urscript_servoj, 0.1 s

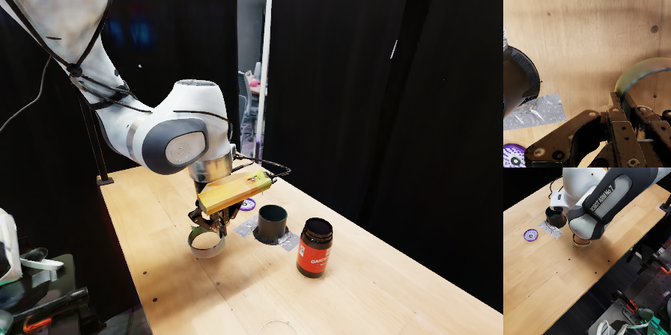R joints 11 14 0 -140 -5 161 -75, 505 100 80, 11 0 -99, -99 0 -11, 4. Camera 307 -316 487, 49 74 -46, 84 -54 4
servoj([0.1836, 0.2443, 0.0063, -2.4452, -0.0923, 2.8161, -1.3063])
rq_move(244)

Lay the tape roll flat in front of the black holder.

servoj([0.2049, 0.4546, -0.0179, -2.2694, -0.1168, 2.8704, -1.2747])
rq_move(254)
